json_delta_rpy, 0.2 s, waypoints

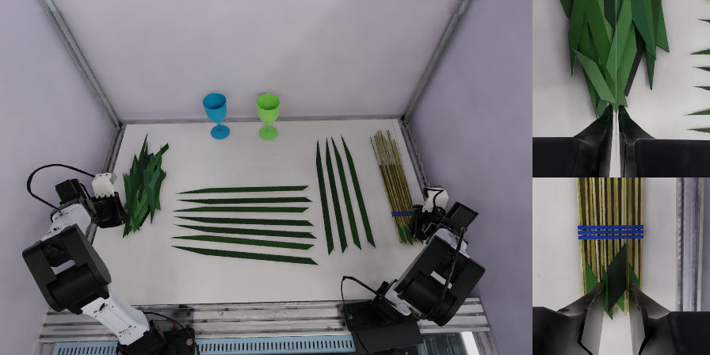R 229 -490 54, 72 -13 -68, -14 -99 5, 20. L 377 406 64, 53 -28 -80, -15 -96 23, 2. Camera -132 26 985, 54 -7 -84, -14 -99 -1

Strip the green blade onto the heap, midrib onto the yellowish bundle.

{"right": {"position": {"x": -4.0, "y": 4.6, "z": -18.1}, "rotation": {"roll": 3.0, "pitch": 2.6, "yaw": 0.1}, "grip": 0.11}, "left": {"position": {"x": -2.4, "y": -2.5, "z": -17.0}, "rotation": {"roll": -1.1, "pitch": 2.2, "yaw": 0.0}, "grip": 0.00}}
